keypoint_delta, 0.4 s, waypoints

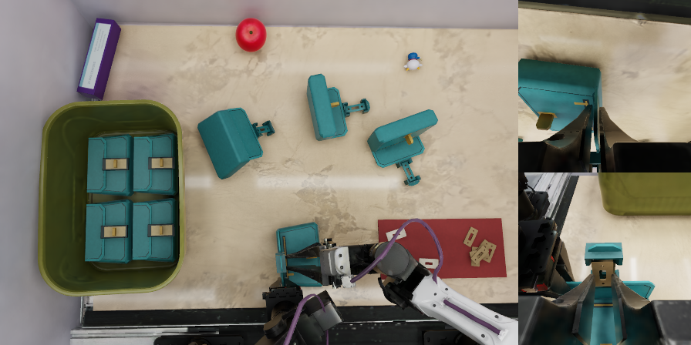R 93 750 -98, -99 13 -8, -8 2 100, 20. L 84 806 -154, 8 99 7, -99 8 -9, 3. Camera 870, 4 99 12, 100 -4 0

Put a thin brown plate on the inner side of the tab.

R489500499499494516501493477 L501500500504499502495500501
